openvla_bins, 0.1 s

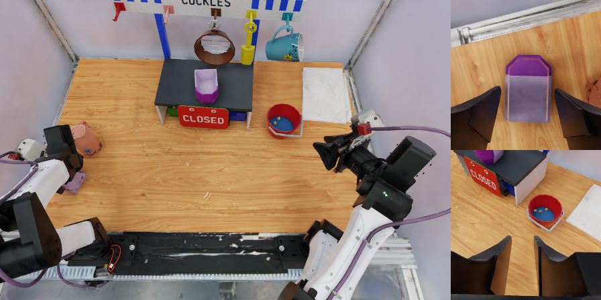R 242 -21 680, -51 -64 58, 85 -47 24, 29. L -515 79 857, -73 15 67, 24 -86 46, 74. Camera 855, 2 -46 -89

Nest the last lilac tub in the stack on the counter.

128 128 128 128 128 128 89 128 128 128 128 128 128 221
